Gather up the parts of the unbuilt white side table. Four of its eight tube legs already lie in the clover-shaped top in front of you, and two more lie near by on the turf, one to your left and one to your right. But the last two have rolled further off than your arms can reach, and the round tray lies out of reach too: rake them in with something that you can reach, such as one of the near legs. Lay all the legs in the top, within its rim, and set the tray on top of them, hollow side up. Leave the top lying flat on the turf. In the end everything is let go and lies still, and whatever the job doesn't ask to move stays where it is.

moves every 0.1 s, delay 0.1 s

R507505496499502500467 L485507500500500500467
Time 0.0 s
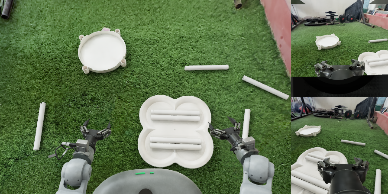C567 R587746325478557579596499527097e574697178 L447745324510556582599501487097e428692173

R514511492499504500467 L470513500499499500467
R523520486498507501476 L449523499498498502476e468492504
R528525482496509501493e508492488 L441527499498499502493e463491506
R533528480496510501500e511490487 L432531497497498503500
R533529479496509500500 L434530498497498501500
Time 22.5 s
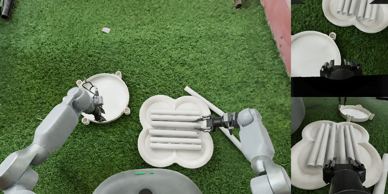C567 R568788328432573508504492600040e603686246 L445782338520598504521500402040e400679255

R521473517499508493500
R534489526496515488500
R546502533494521483500
R551505537494525482500
R553505538495527482500
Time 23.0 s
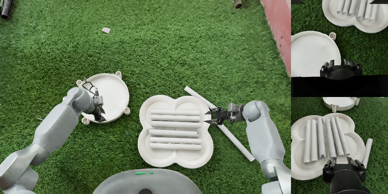C567 R588785341456588518534497594040e608684243 L445782338520598504521500402040e400679255

R546503532497525485500
R536501526498523488500
R526500518499517492500
R517498514500512495500
R509500507500506498500
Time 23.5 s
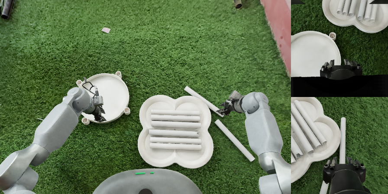C567 R606786352484595525564491576040e606683248 L445782338520598504521500402040e400679255

R501499503
R500499502
R500499502
hold
R500499502
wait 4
R499513500500500500512
R498526501500500500512
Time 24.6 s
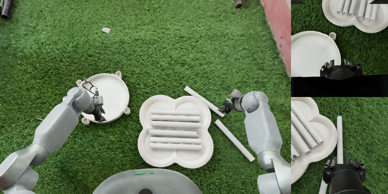C567 R607787354484595527565490575044e604684250 L445782338520598504521500402040e400679255

R497533498499501500508
R497532496
R499524496
R500518496
R501509498
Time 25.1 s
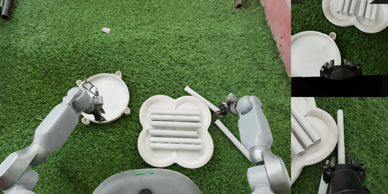C567 R606799353484595527566490575051e599685255 L445782338520598504521500402040e400679255

R500504498
hold
hold
hold
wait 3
R500500500500499500460
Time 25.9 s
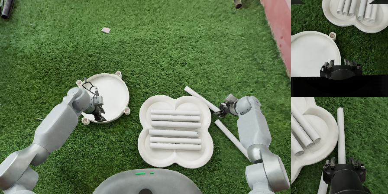C567 R606800353484595526566490575051e598685256 L445782338520598504521500402040e400679255

R500500500500500500460
R500500499499500500460
R500500500500500500473
R502486502500500500473
R504472505500500500473
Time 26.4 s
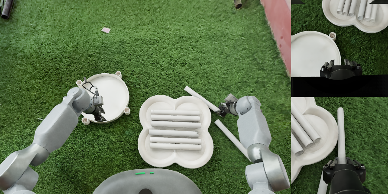C567 R606799353484596525565491575028e599684255 L445782338520598504521500402040e400679255

R502456508500498500490
R499448509500495500490
R481456504500489501490
R468467498499484502490
R451481490497478502490
